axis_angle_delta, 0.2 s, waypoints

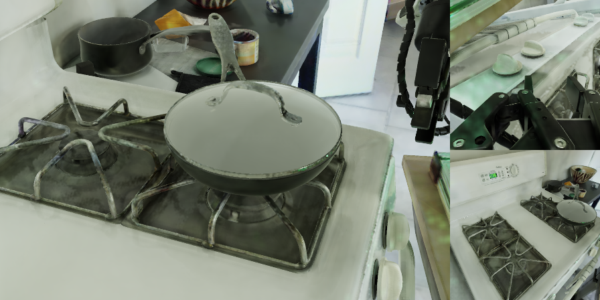R 155 -110 57, 22 75 -62, 34 53 77, 42. Camera 339 510 434, 9 -82 -57, -99 -11 0

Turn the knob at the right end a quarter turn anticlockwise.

position: -0.3 -0.7 -1.9; rotation: 0.76 -0.65 -0.01 3.7; gripper: 4.2
